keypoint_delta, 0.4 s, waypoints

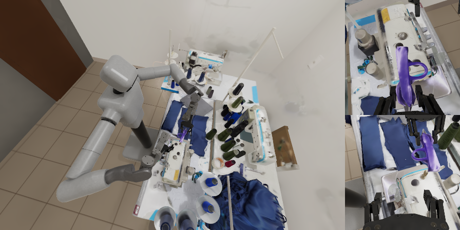R -33 773 251, 35 68 65, 88 0 -47, 72. L 91 809 344, -27 67 -69, -90 7 43, 33. Camera 1129, 0 86 52, 100 0 0

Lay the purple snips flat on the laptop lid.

R500500500496500502504500498 L613524581591473448534475489
